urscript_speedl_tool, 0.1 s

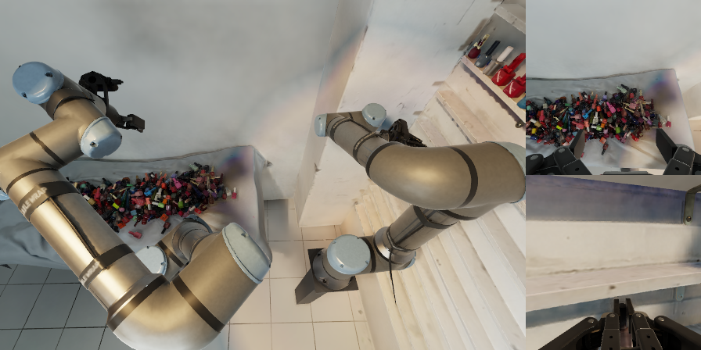R 618 646 552, 98 5 -20, -20 0 -98, 11. L -430 516 532, -5 87 49, 100 3 4, 87. Camera 1145, 0 82 57, 100 0 0

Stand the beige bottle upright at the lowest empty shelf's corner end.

speedl(in_tool([-0.006, -0.001, -0.001, 0.00, 0.00, 0.00]), a=5) # right
rq_move(255) # right
speedl(in_tool([0.000, 0.000, 0.000, 0.00, 0.00, 0.00]), a=5) # left
rq_move(0) # left
